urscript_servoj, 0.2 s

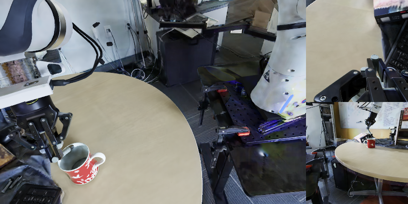R joints 1 37 9 -89 27 119 69, 662 202 199, -12 48 -87, 97 23 -1, 13. Camera 420 452 576, 1 -71 -71, -99 9 -10
servoj([0.0088, 0.6492, 0.1610, -1.5593, 0.4682, 2.0801, 1.2095])
rq_move(217)

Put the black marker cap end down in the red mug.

servoj([-0.0792, 0.7411, 0.2132, -1.5349, 0.5790, 2.0544, 1.0657])
rq_move(255)
